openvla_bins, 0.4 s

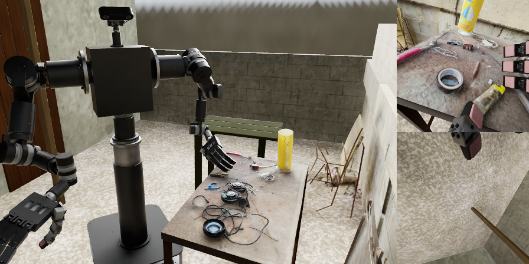R -605 419 1073, 46 80 -38, -83 23 -51, 117, tips -37 84 167, 68 210 227, 66 239 203, 65 257 170. L 159 212 2000, -14 99 -6, -76 -7 65, 89, tips -27 -96 159, 5 -188 192, -2 -213 169, -2 -231 138. Base. Camera 906, 0 -94 -34

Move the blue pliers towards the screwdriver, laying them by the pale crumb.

128 128 128 128 128 128 255 128 128 128 128 128 128 128 128 128 128 128 128 127 119 125 128 128 128 185 128 128 128 128 128 128 128 128 128 128 128 128 128 128 128
